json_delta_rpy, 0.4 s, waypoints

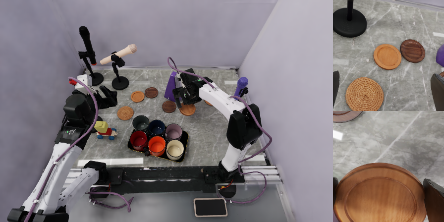R 365 -126 122, 40 14 -91, 34 -94 0, 84. L 305 258 295, 98 -9 -18, -4 -96 27, 89. Camera -124 7 858, 51 -3 -86, -2 -100 2

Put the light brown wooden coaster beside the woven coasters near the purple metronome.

{"right": {"position": {"x": 69.6, "y": -77.3, "z": -10.2}, "rotation": {"roll": 1.0, "pitch": -2.5, "yaw": -22.2}, "grip": 0.79}, "left": {"position": {"x": 0.0, "y": 0.0, "z": 0.1}, "rotation": {"roll": 0.0, "pitch": -0.1, "yaw": 0.0}}}
